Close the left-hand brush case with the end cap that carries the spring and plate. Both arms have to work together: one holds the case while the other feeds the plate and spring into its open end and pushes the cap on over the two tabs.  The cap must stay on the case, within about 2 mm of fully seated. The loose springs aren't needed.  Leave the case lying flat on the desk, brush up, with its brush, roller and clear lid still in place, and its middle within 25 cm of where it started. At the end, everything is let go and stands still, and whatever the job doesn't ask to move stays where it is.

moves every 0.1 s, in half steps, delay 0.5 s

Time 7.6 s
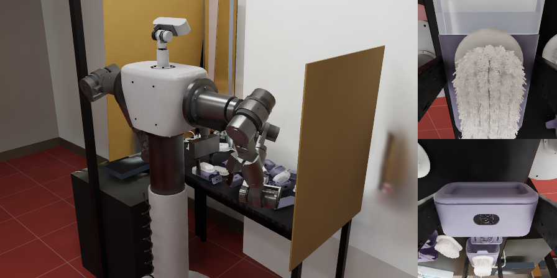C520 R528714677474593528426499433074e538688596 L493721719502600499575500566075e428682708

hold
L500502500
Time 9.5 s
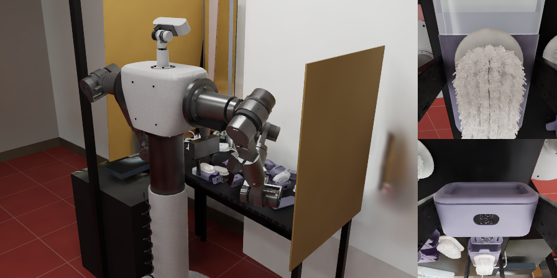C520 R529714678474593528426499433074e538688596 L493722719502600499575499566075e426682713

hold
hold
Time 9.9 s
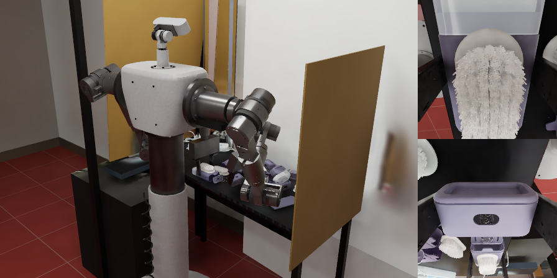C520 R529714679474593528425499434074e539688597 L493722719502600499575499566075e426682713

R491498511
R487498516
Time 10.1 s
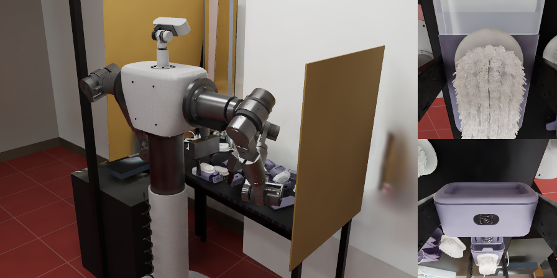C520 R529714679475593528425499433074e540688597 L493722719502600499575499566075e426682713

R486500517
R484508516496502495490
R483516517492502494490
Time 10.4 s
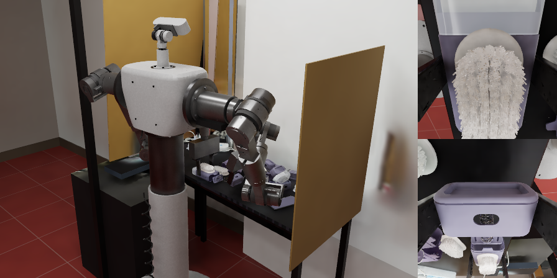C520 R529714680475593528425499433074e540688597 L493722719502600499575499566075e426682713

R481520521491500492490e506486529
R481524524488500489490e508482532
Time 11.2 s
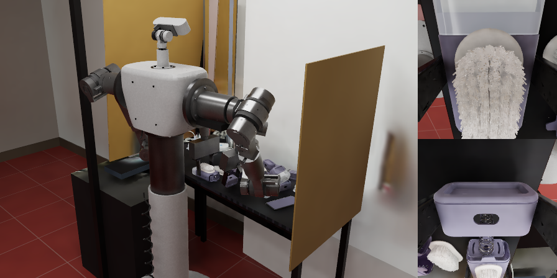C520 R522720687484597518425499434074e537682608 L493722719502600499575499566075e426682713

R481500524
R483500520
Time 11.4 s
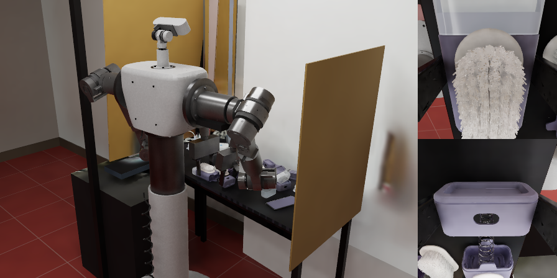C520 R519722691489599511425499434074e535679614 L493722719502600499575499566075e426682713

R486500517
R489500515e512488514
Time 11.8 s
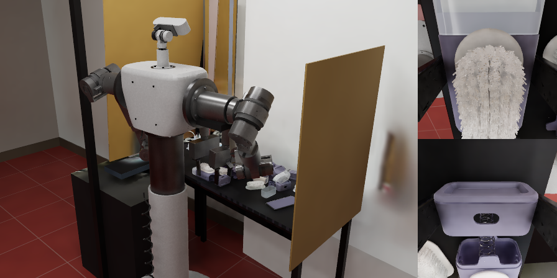C520 R514723697493600507425499434074e534673621 L493722719502600499575499566075e426682713

R492500509
R495500507
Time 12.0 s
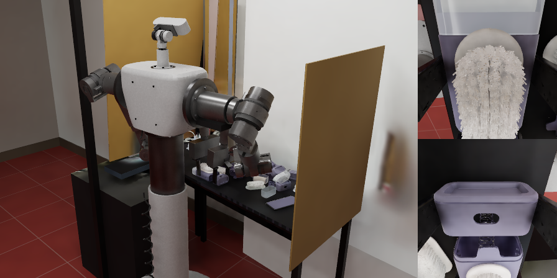C520 R512723699493599507425499434074e533672623 L493722719502600499575499566075e426682713

R498500504
Re511498501
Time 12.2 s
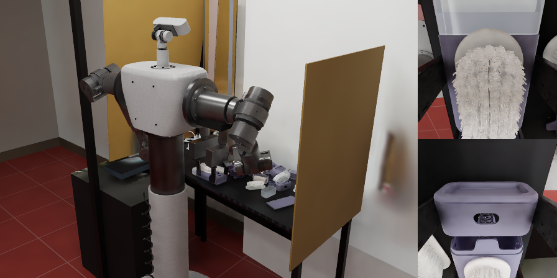C520 R510723700493599507425499434074e534671624 L493722719502600499575499566075e426682713

Re511500501
hold
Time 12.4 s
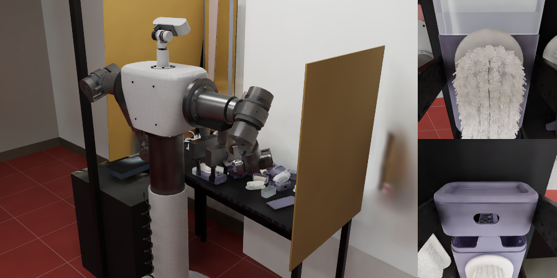C520 R510723701493600507425499434074e534670625 L493722719502600499575499566075e426682713

hold
hold
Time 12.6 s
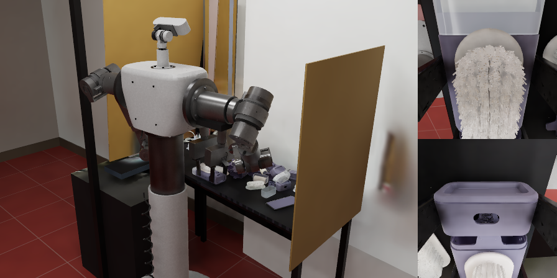C520 R510723702493600507425499434074e534669626 L493722719502600499575499566075e426682713

R496500501
R493500501
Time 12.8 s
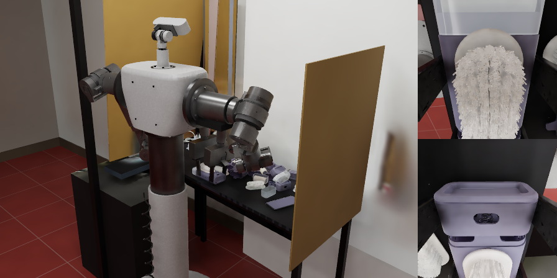C520 R509723702493600507425499434074e535669626 L493722719502600499575499566075e426682713

R490500506
R489500512
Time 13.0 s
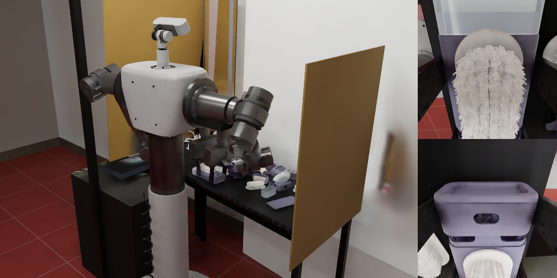C520 R509723702493600507425499434074e535669626 L493722719502600499575499566075e426682713

R487498513501500502490
R487498513e508494506
R490500513503500503490e509492508
R489500515
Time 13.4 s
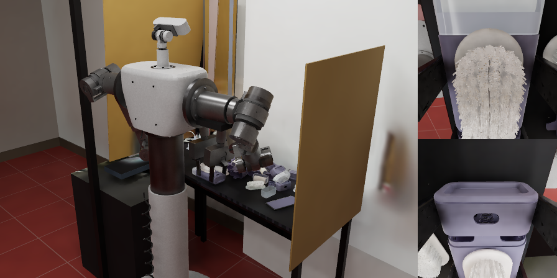C520 R508723702493600507425499434074e534669627 L493722719502600499575499566075e426682713

R487500513
R487498516
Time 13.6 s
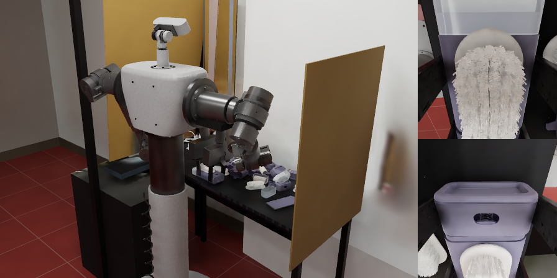C520 R507723704493600507425499434074e534668628 L493722719502600499575499566075e426682713

R492498509
R497498505
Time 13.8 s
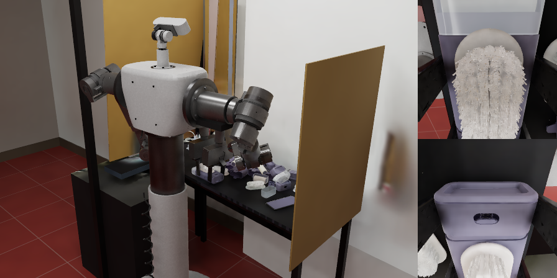C520 R507724705493599507425499434074e534667628 L492722720501600500574499567075e426682713

R495498504 L503500497
R495498504 L503500497
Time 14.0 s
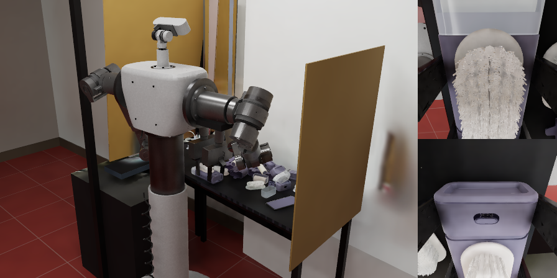C520 R505724706492599507425499434074e534666629 L492723720501600500575500567075e426682714

R498498504 L505500496
R497498503 L505500496
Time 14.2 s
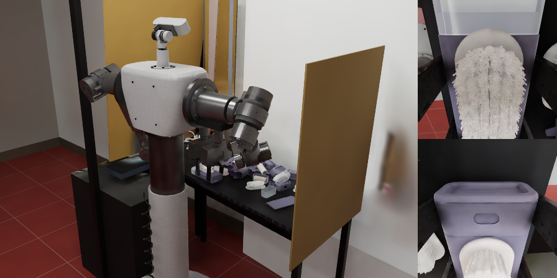C520 R505724706493600507425499434074e533666630 L492722721500600500575500567075e426682714

R495498504 L503500497
R495498504 L503500497
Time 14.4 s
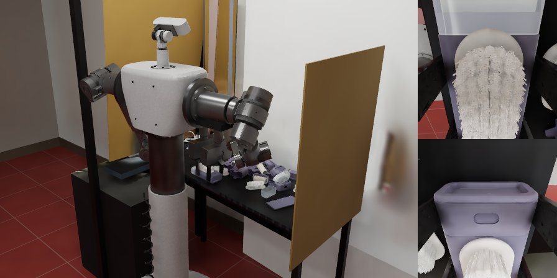C520 R505724706493600507425499434074e533666630 L492723721500600500575500566075e426682714

R500500500 L503500495
R503498497 L503500495
R500498500503500500517 L503500497499500498514
R498500501503500500517 L503500497499500498513e497496513
R496498501500500500510 L503500497500500500508e497496513
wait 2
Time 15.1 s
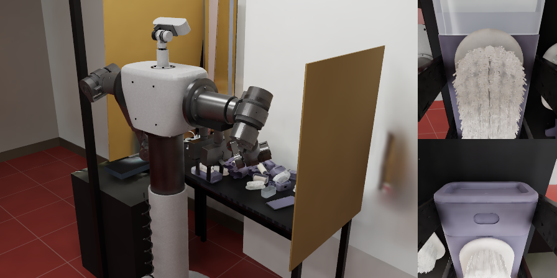C520 R505724706493599507425499434074e533666629 L492722721501600500575499566075e426682714

hold
R500492500 L500488500
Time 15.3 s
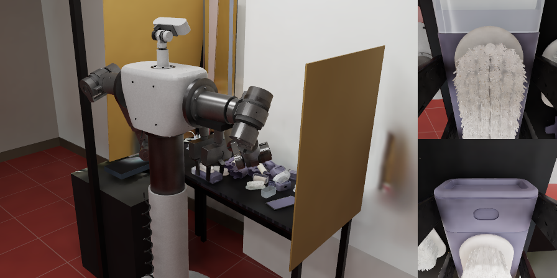C520 R505723707492599509425500434091e534666629 L493723719502600499575499566089e426682714

R500482500 L500478500
R508470494 L497462503
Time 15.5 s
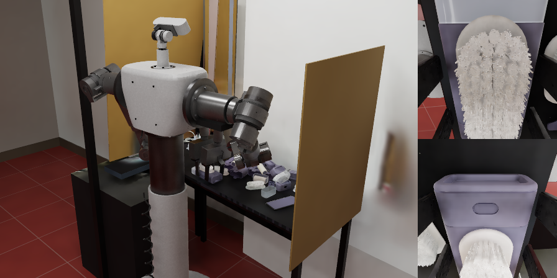C520 R504723707492599509425500434091e533666629 L493722719502600499575499566088e426682714

R513458487 L495448507e513480531
R522460476 L489450515e508480540
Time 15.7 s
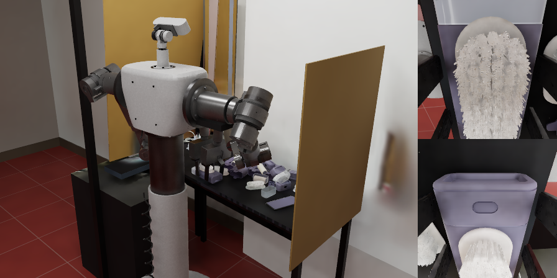C520 R504723707492599509425500434091e533666629 L493722719502600499575499566088e426681715

R531464466 L481454521
R530476467 L484468518
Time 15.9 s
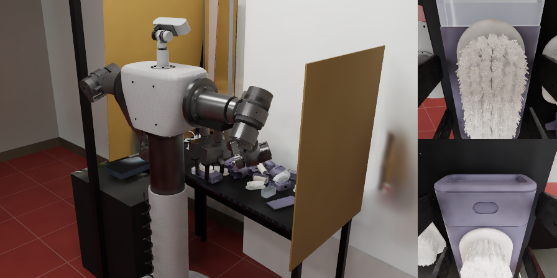C520 R505722707492599509425500434091e534666630 L493721719501600499575499566088e426681715

R524486475 L489482515
R513494487 L494494508e494494521
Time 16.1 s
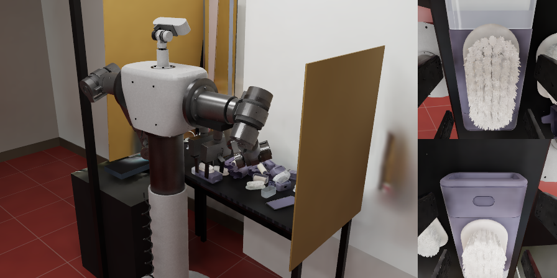C520 R505717706492599509425500434091e535665630 L493715719502600499575499566088e428679717

R505500496 Le494494518
hold
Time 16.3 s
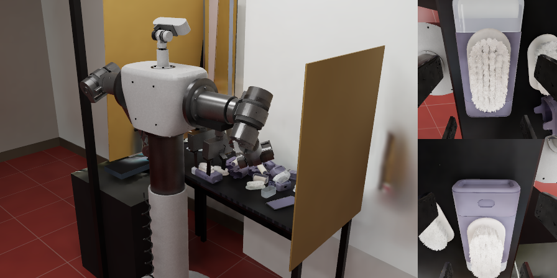C520 R509712702492599509425500434091e537666629 L491710722502600499575499566088e429677720

hold
hold
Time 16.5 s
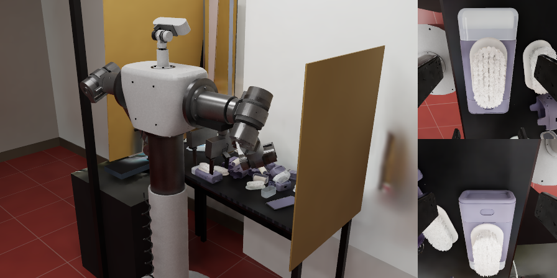C520 R511711700492599509425500434091e539667628 L489708723502600499575499566088e429677722

hold
hold
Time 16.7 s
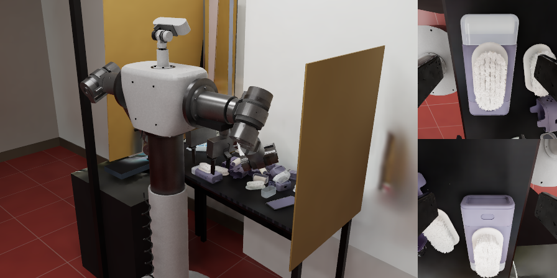C520 R512711699492599509425500434091e540668627 L489708724502600499575500566088e428676723

hold
hold
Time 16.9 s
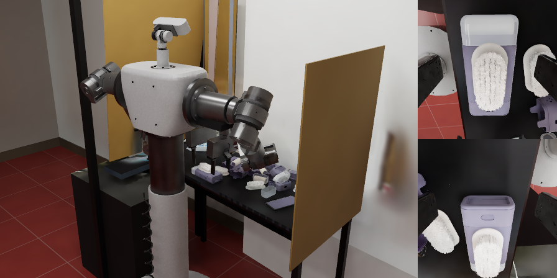C520 R512711699492599509425500434091e540668627 L489708724502600499575500566088e428676724

hold
hold
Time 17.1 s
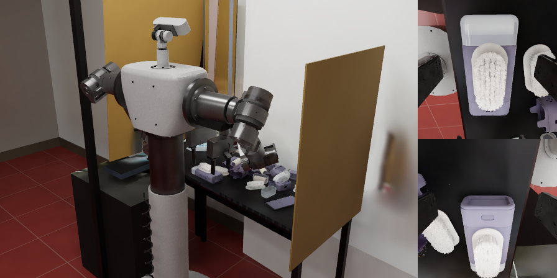C520 R512711699492599509425500434091e540668627 L489708724502600499575499566088e428676724

hold
hold
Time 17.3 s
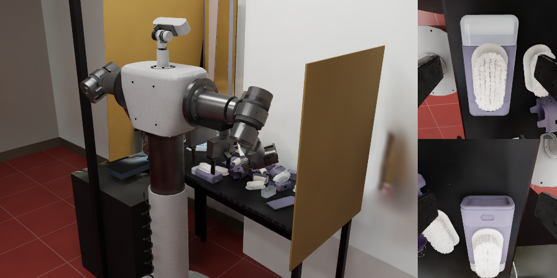C520 R512711699492599509425500434091e540668627 L489708724502600499575499566088e428676724

hold
hold
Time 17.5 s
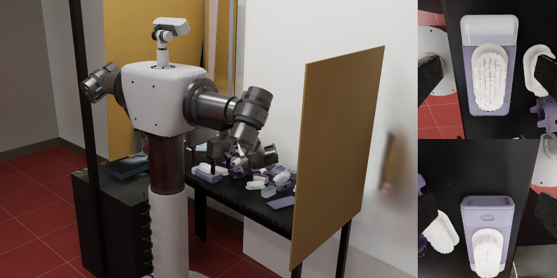C520 R512711699492599509425500434091e540668627 L489708724502600499575499566088e428676724

done
